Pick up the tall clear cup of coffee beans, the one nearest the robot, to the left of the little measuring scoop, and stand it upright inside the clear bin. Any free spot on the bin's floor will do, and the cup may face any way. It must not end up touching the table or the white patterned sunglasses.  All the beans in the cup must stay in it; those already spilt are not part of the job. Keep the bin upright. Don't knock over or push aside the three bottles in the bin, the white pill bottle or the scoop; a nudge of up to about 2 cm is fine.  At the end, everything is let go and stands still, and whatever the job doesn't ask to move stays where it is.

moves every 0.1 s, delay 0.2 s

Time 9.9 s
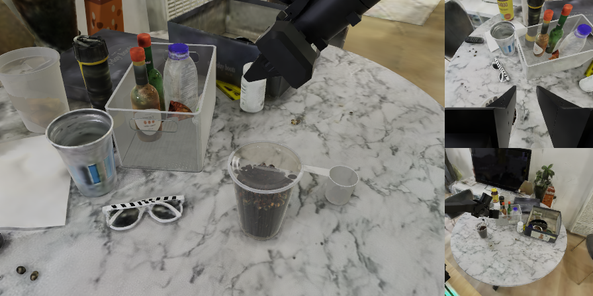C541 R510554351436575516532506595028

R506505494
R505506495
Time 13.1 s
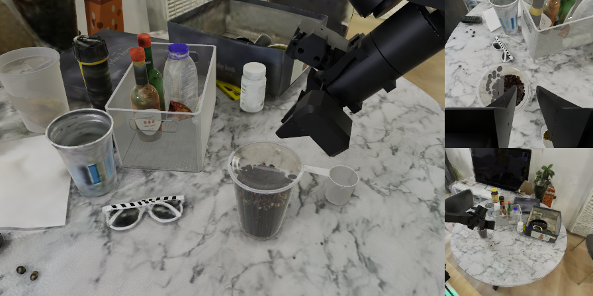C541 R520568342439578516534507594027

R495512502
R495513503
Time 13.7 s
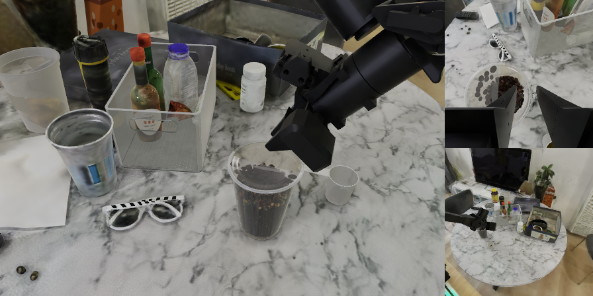C541 R517575343439578516533507594027

R496512501499501499495
R497509501500500500495
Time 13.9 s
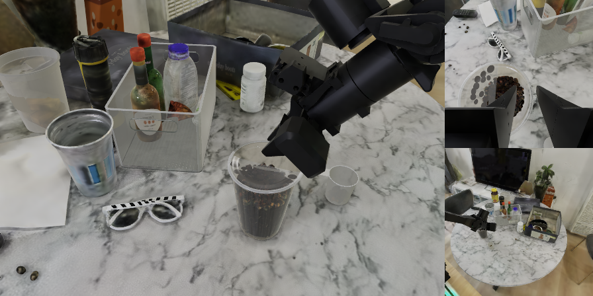C541 R516578343439578516533507594027

R499505502500500500476
R500502501500500500480
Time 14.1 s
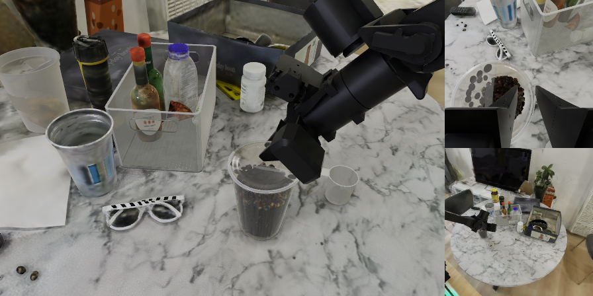C541 R515580343440578516534507594022

R499500500500500500491
R499500500500500500495
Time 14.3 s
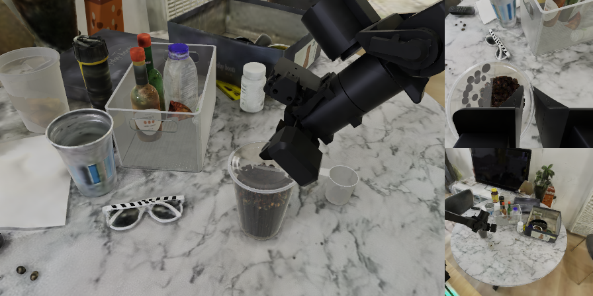C541 R515581343439578516534507594007

R500500500500501500495
R500500500500500500495
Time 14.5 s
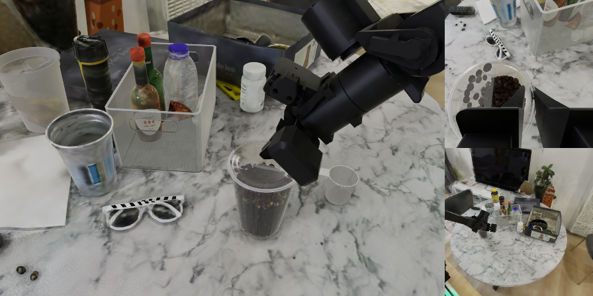C541 R515581343439578516534507594005

R499489501
R498477502
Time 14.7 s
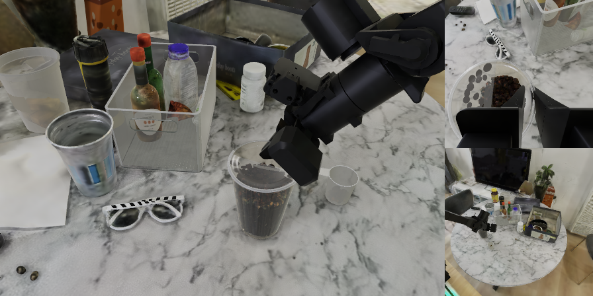C541 R515581343439578516534507594005

R495463506501500501495
R492455509501500502496
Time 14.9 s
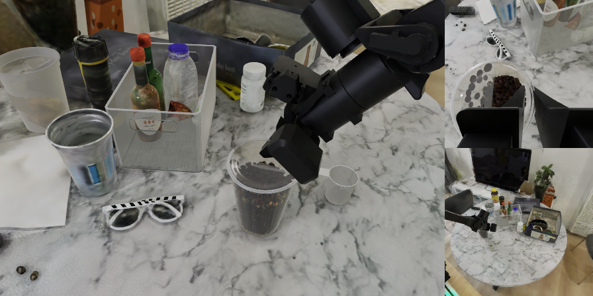C541 R515579344440578516534507594005

R487452516502500503496
R483452521502499504496
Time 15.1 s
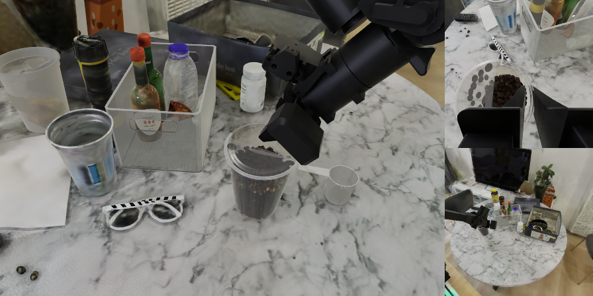C541 R514571345439578516534507594004

R479455526503499504496
R477458528503499504496
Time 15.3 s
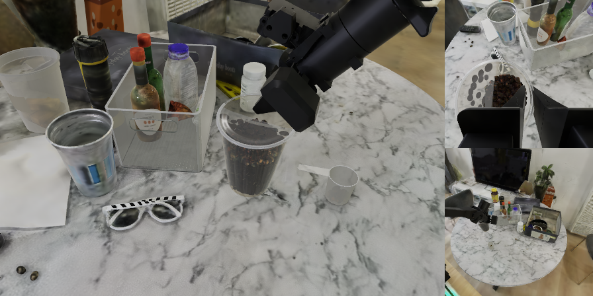C541 R511562349438576517533506594004

R475462531502499503496
R473463533502499503496
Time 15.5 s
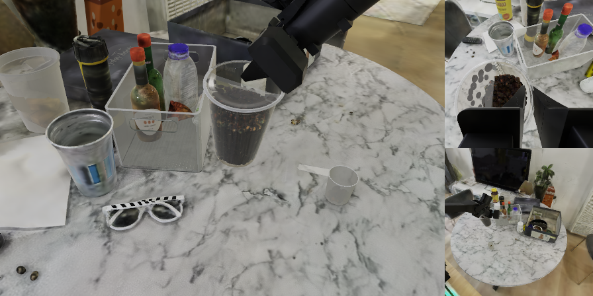C541 R506553354436574518532505594004

R475469530
R478475526
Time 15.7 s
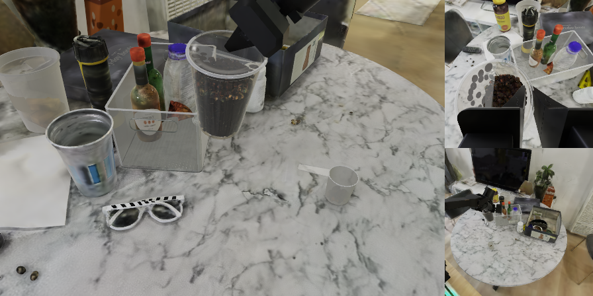C541 R501546360434573518532505595004

R488486515
R496495504
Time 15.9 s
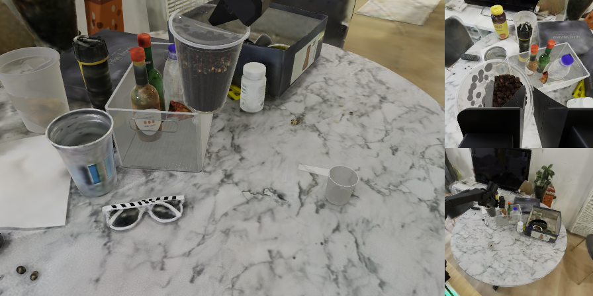C541 R496540366433572519531504595004

hold
hold
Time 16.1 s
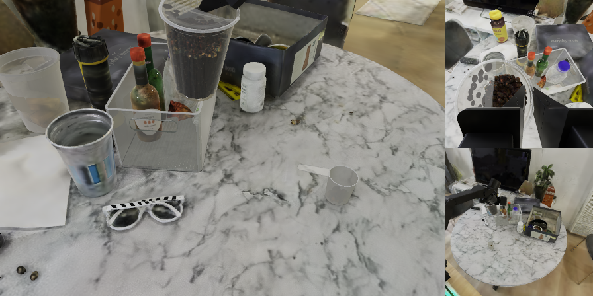C541 R494538369433572519531504595004

hold
hold
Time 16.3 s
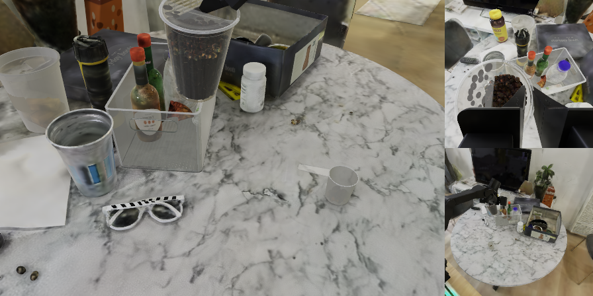C541 R494539369433572519531505595004

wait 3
R497502505500500501496
R494502510500501502496
R492503512
R491502512500501502496
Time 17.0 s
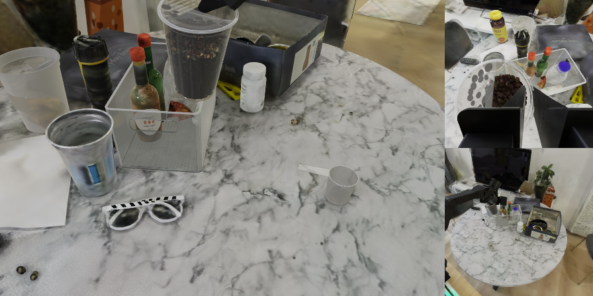C541 R493539370433571519531505595004

R491503512500501502496
R494503509
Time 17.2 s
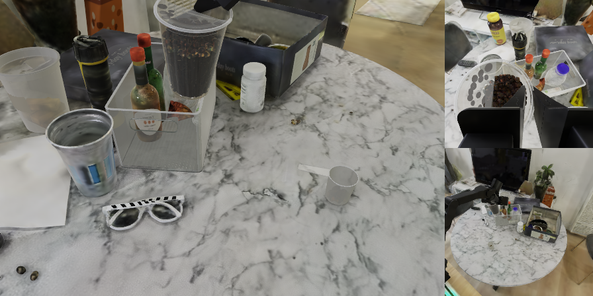C541 R491540372432571519532505595004

R494504509499501501496
R493505510
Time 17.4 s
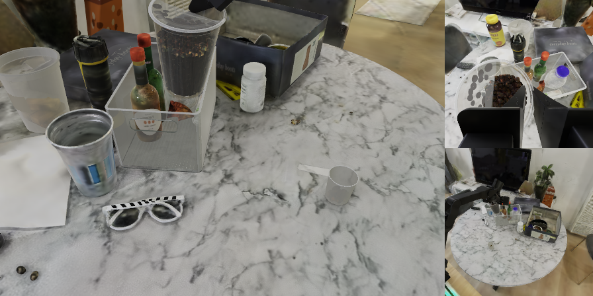C541 R489540374431570519532506594004

R492507511499501502496
R492507510
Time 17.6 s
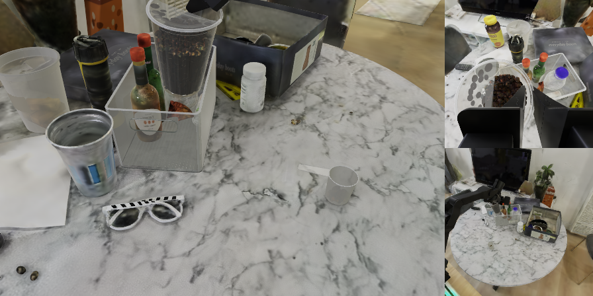C541 R488541376431570519533506594004

R492506511499501501496
R493505507
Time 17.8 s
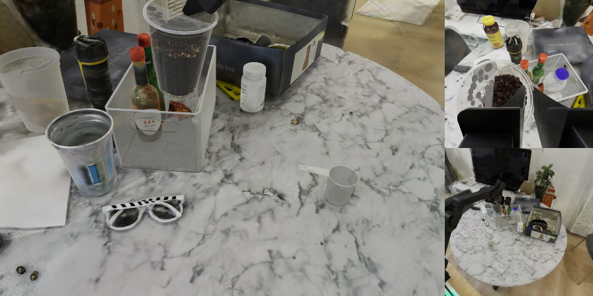C541 R487543378430569519533507594004

R496507505
R496511504499501499496
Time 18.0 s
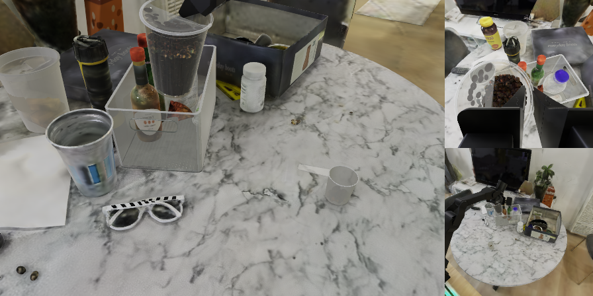C541 R485544380430569519534508594004

R496514505498501498496
R496515504498501498496
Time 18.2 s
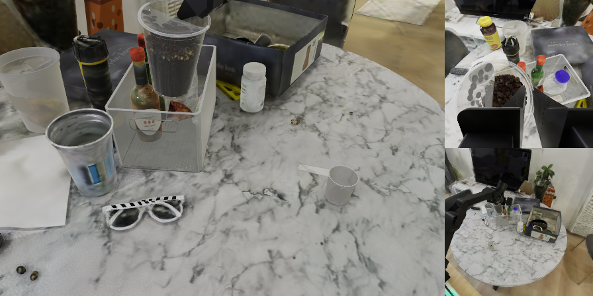C541 R484546381430569519534508594004

R496513504498500498496
R497509503
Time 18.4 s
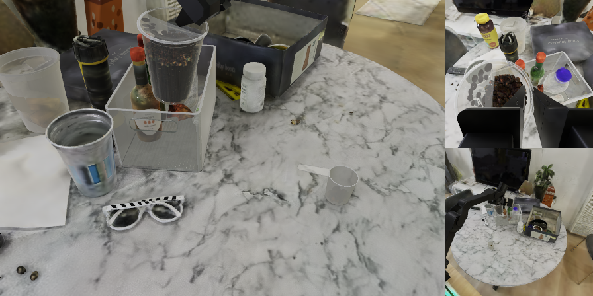C541 R484549382431570519535509593004

R498510503499500498496
R498512502499500498496
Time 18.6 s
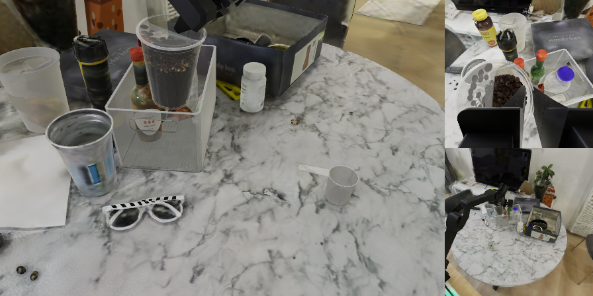C541 R483551382432571518535510593004

R497515502498500498496
R497515503498500497496
